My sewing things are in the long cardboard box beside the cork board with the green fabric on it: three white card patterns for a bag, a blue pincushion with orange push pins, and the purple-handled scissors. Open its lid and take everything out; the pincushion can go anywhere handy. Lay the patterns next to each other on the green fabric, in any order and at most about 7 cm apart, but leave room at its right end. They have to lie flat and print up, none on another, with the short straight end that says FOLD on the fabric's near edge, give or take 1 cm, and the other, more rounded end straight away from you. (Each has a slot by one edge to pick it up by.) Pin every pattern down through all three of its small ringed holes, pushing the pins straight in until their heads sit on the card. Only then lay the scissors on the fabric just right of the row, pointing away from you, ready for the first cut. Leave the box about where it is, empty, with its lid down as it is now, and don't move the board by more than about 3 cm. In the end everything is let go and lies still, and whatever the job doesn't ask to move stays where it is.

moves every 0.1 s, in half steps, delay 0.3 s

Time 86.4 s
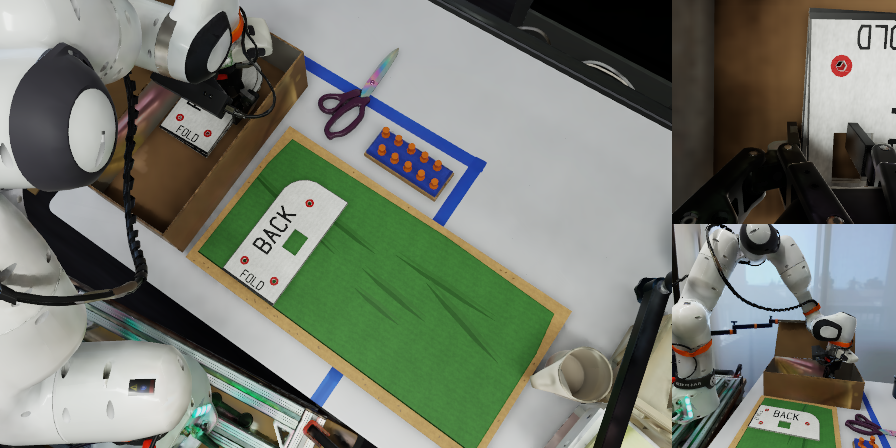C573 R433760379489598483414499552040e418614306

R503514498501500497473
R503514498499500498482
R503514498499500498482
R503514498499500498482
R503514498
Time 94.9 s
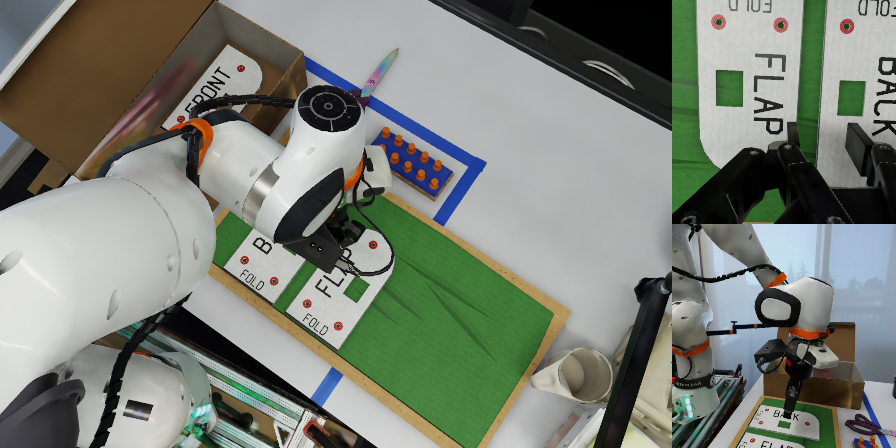C573 R477735316489598485416499555040e428595253

R406450643
R408472646493502499500
R407490649493502499500
R408504653492500498500
R408510658492500498500
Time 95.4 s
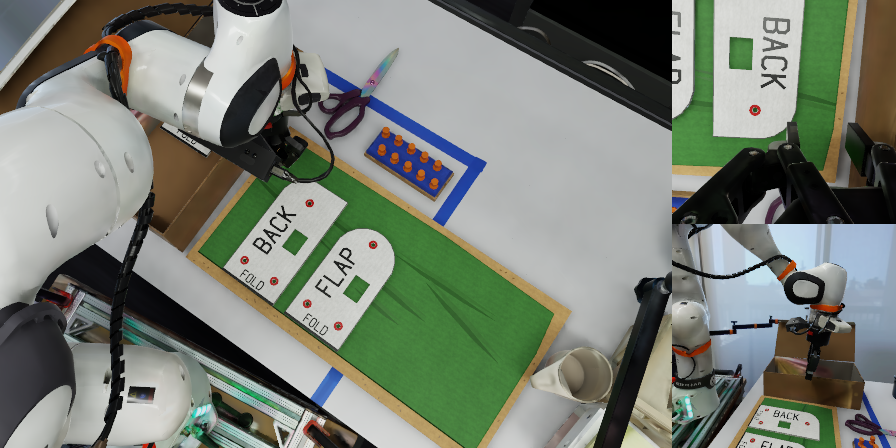C573 R456722344489599487415497553040e424595258

R423540645491502496500
R440566629491502496500
R469604587491504496500
R490630556492504498500
R506642531495504496500
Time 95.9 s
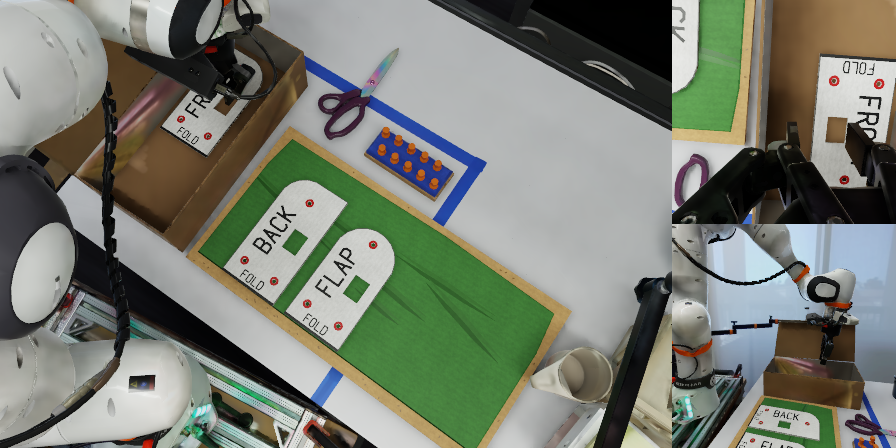C573 R436723372489599487414497550040e420599278

R510642517
R509616508
R509590504e511538551
R510556501e515524531
R510534501
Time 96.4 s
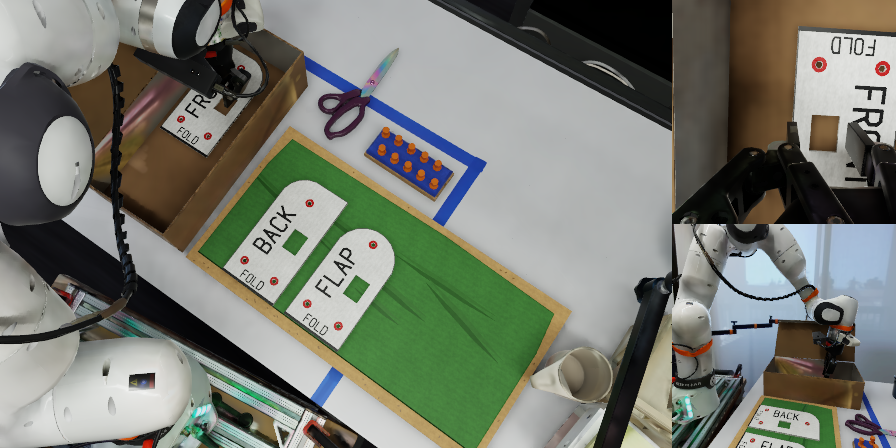C573 R432746379489598483414499551040e417608298

R513514502
R511504503
R511500503
R510498501
R510498501
